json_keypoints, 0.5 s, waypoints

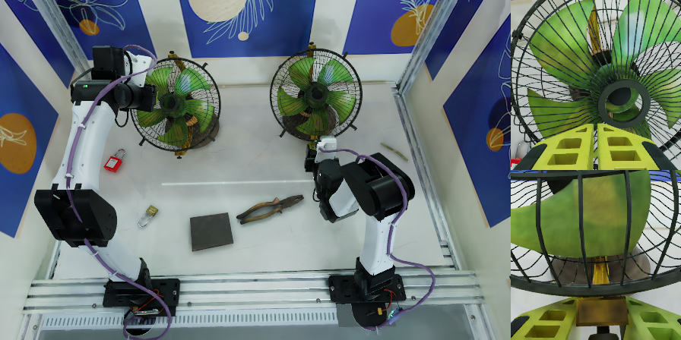R 421 -208 96, 99 0 -13, 0 -100 -1, 23. L 455 269 293, 66 -17 -73, -25 -97 0, 0. Camera -178 -13 962, 51 0 -86, -2 -100 -2
{"right": {"points": [302.5, -208.2, 111.8, 421.5, -186.9, 96.4, 421.4, -229.7, 96.1]}, "left": {"points": [375.6, 289.9, 380.7, 452.6, 259.8, 293.2, 457.6, 279.1, 293.2]}}

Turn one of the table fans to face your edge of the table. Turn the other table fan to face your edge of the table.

{"right": {"points": [306.6, -214.9, 107.4, 425.5, -203.4, 88.2, 424.3, -235.6, 88.4]}}
